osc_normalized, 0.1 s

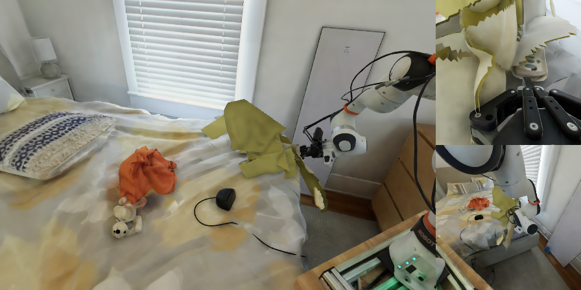R 662 -115 14, 67 60 -44, 63 -77 -9, 0. Camera -68 646 712, 75 -35 -56, -40 -91 4

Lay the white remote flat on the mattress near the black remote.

[0.000, 0.000, 0.000, 0.000, 0.000, 0.000, 0.99]
